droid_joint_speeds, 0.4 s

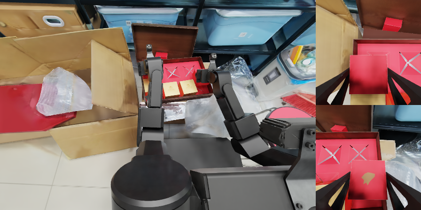R joints -19 1 22 -90 -7 -18 67, 511 -79 452, 63 12 -77, 10 -99 -7, 80. L joints 26 0 -4 84 -7 11 -82, 533 222 466, 47 15 -87, 17 -98 -8, 80. Camera 69 194 1091, 38 -2 -93, -2 -100 2

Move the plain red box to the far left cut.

[-0.27, -0.08, 0.03, 0.38, -0.08, 0.02, -0.12, 0.23, 0.02, 0.06, -0.03, -0.15, -0.02, 0.04, 0.12, 0.23]
